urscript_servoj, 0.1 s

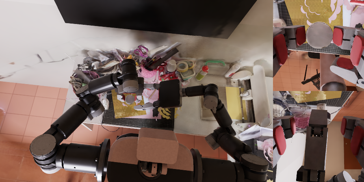R joints -63 97 -131 103 53 -78 -35, 358 78 174, -4 86 -51, -100 -4 0, 106. L joints -155 -115 147 -69 -51 118 -83, 353 120 146, -5 0 -100, 5 -100 -1, 49. Camera 6 58 1296, 33 2 -94, 11 -99 1
servoj([-1.0985, 1.6866, -2.2908, 1.7977, 0.9267, -1.3654, -0.6171]) # right
rq_move(0) # right
servoj([-2.6977, -2.0097, 2.5635, -1.2048, -0.8933, 2.0630, -1.4447]) # left
rq_move(136) # left

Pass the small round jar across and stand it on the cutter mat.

servoj([-1.0985, 1.6971, -2.2999, 1.7885, 0.9181, -1.3566, -0.6156]) # right
rq_move(50) # right
rq_move(137) # left
